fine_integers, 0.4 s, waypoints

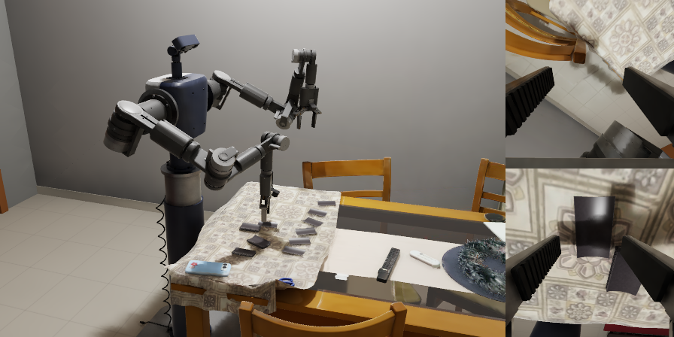R 412 -59 38, -1 1 -100, 16 -99 -1, 66. L 462 382 309, -5 -1 -100, -67 -74 4, 75. Camera 950 -1673 869, -32 88 -34, 94 35 0
41177,-5910,3848,-31209,-2529,161,6629,46175,38191,30868,29015,-11213,-663,7480

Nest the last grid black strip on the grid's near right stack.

41988,-6227,3964,-31195,-2489,173,6540,46164,38209,30869,29014,-11225,-665,7480
